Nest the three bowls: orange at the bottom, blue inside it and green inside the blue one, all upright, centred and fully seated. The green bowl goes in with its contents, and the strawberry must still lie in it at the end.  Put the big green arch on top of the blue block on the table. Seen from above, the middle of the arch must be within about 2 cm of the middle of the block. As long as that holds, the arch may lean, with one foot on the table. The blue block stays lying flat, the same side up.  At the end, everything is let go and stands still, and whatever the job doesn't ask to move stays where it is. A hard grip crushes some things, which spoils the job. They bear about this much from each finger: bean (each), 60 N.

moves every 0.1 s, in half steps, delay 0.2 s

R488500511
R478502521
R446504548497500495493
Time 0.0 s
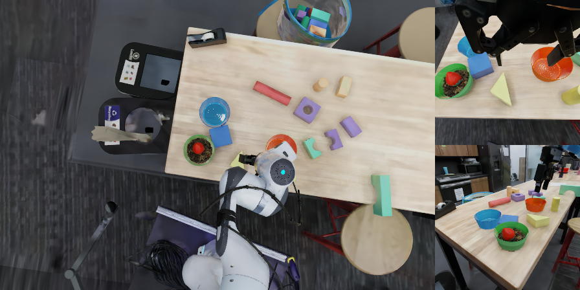C585 R534818259492599513402490514088e500709147

R420504574496502491493
R393504605494504485484
R380506621491504480490
R377510631487504475480
R377512635486506473488
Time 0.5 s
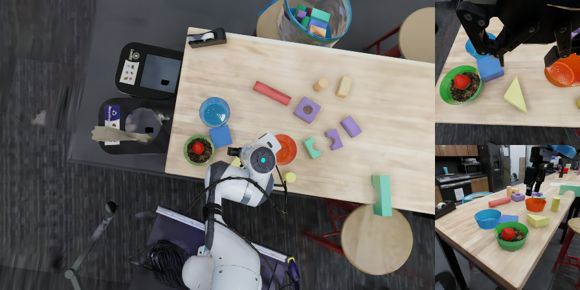C585 R521819267497599510401495513075e500709153

R378514637483506473478
R379516634482506474488
R384524630483506475481
R387532628485508479490
R406544613489508484489
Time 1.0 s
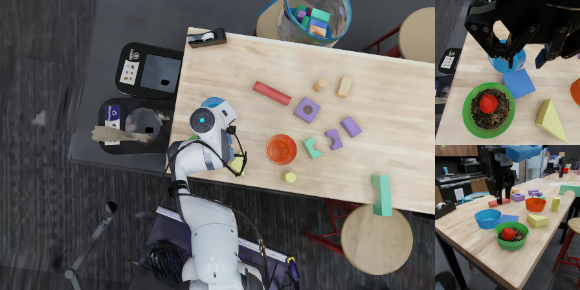C585 R497820288514599503402514513049e499709176

R424550597489508488500
R450544572491506491500
R469532553494506495500
R485516535497506495500
R495502521498504494500
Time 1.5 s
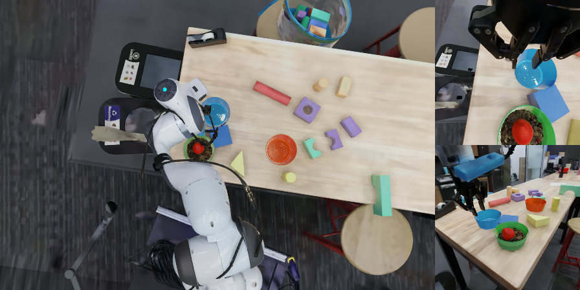C585 R481829304522598497403522513037e499716200

R498494511499504496500
R499490506499504496500
R500490503499504496500
R500492503499504496500
R500494503
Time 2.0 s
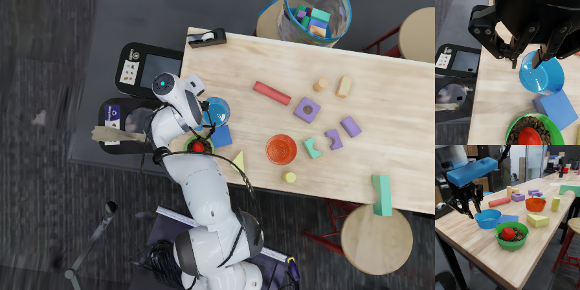C585 R479831307522598497403522514037e499718204

hold
hold
hold
hold
hold
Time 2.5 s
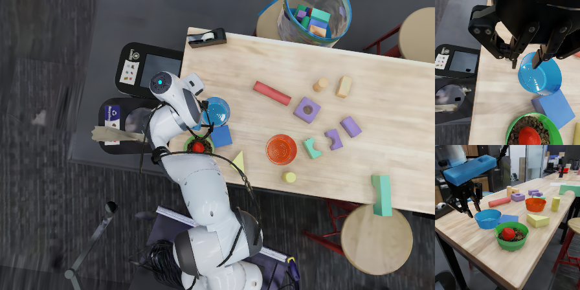C585 R479830308524597496404524515037e499719205

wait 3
R504516499
R509532499
R513554498
R517570500
R516564501
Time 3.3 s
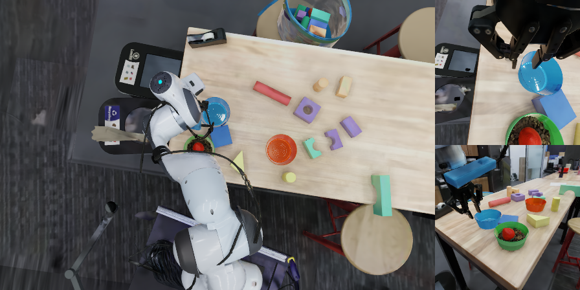C585 R480832307524597495404525515037e499720206

R513554501
R508534501
R506518501
R504508499506498501463
R504506499506498501463
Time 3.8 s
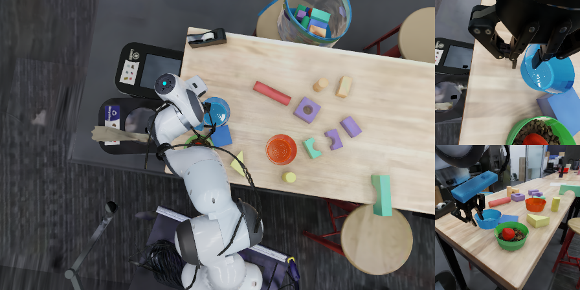C585 R482841307525597494404525515037e499722210

R502506499504500502465
R503504498504500502475
R505500497504500502485
R504498495503500500495
R503496493
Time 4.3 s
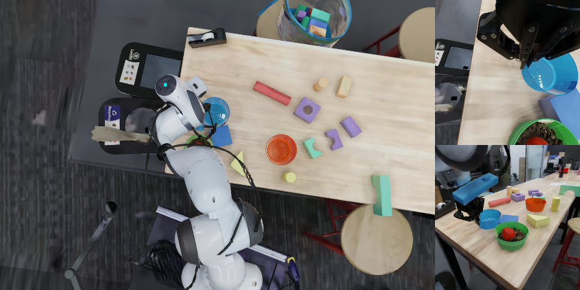C585 R482842308524597496404524515002e499722210

R501498494
R500498497
hold
hold
hold
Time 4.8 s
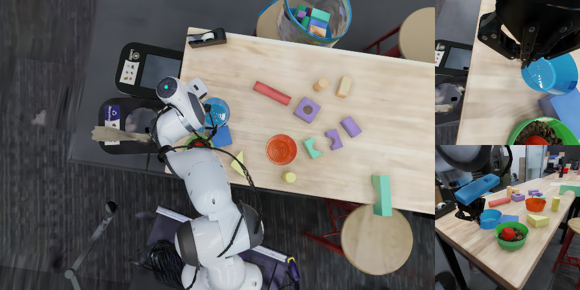C585 R482842307524597496404524515002e499721209

hold
R501480502
R503462500
R509422496
R518388487
R527374479
R532374473492498503498
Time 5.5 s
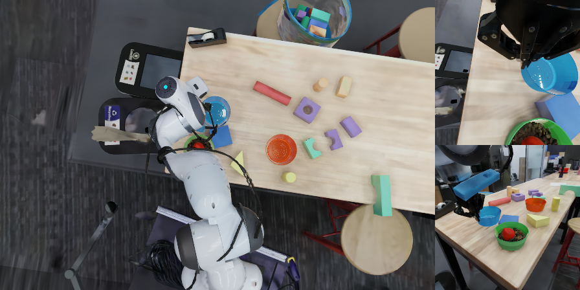C585 R483834308525597499405525517002e499719205

R528404473492496503498
R520434476491496504498
R509468481491496504498
R500490486490494507498
R498502490492494506498
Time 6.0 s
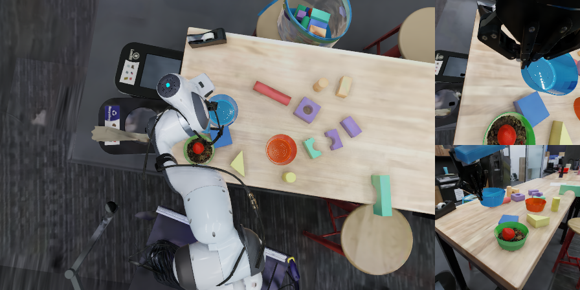C585 R489816305526597499405526518002e499714195

R496504491492494506498
R496502491492496506498
R494500492492496506498
R495500493492496503498
R498498497494498502498
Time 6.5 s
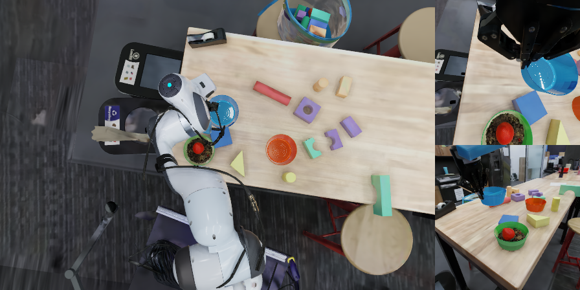C585 R489816304525597498405525517002e499714195

R498496501
R498496504
R497498507
R497500507
R496504505
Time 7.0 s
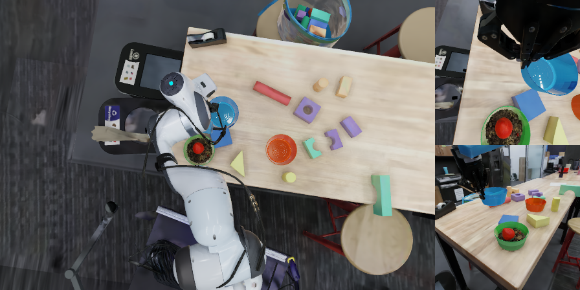C585 R489816303524597496404524515002e500714195

R498506504
R498506504
R497504502
hold
hold
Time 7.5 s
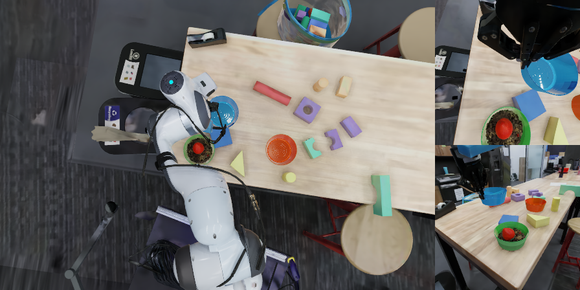C585 R489816304524597495404524515002e500714195

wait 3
R518500490
R532500483
R571500462
R604502439502502499498
R638500418503504500498
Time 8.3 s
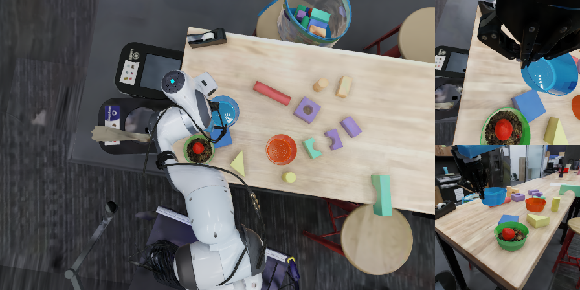C585 R490817304524597495404524516002e500714195

R653498405506504501498
R660498397507504503498
R658500394508504501498
R649510395508504501498
R641522398508504501498
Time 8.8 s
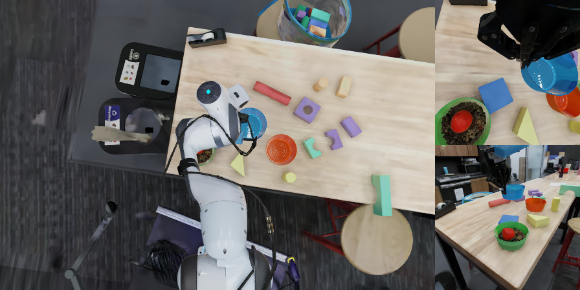C585 R521817290524597491406526520002e503710185

R616534414508502501498
R596544428508498501498
R565540450507496500498
R542532466508494497498
R522518479508494497498
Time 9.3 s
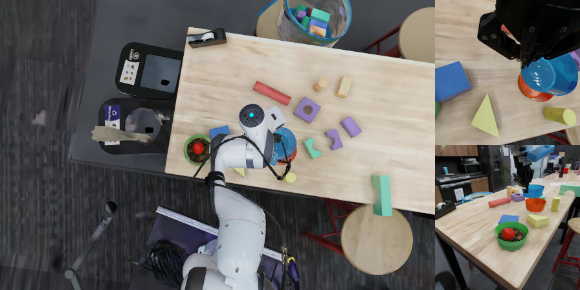C585 R542822277522597490406524525002e504709176

R511508488507494495498
R507502493507494495498
R505498494507494495498
R505498494507494495498
R505498494507494495498
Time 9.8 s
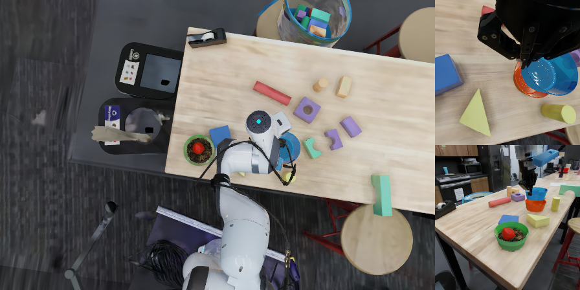C585 R546825274522597490406523525002e505709176

R504498492505494497498
R503498493
R501498494
hold
hold
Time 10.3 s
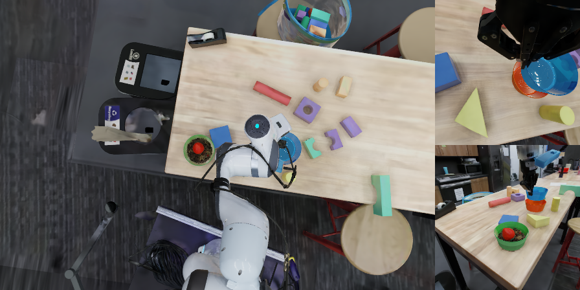C585 R546825273524597493406525523002e504708174

hold
R499502506
R499502506
R499502506
R501502504
R501502504
R501502504
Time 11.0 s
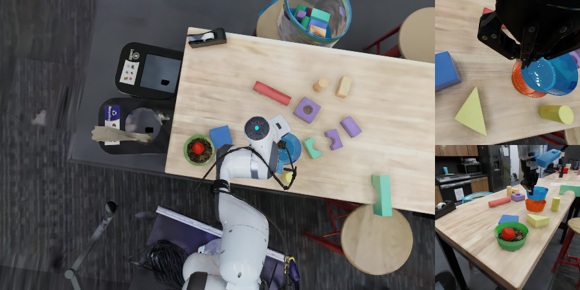C585 R546825273524597494406525523002e504708173

R501518504
R501536504
R502556503
R501568502
R500562500
R500548500
R502530499502506499498
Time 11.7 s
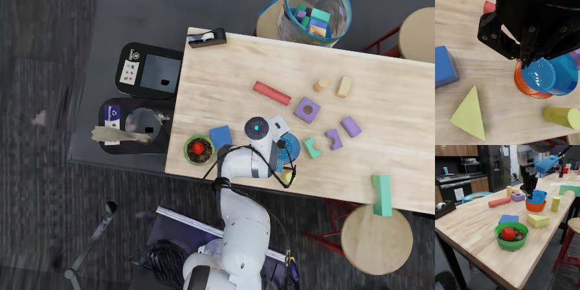C585 R546833274523597494405524520002e506709177

R502516499502508499498
R502508499502508499524
R500504497502508499524
R502502499503506498523
R502502499502506499513
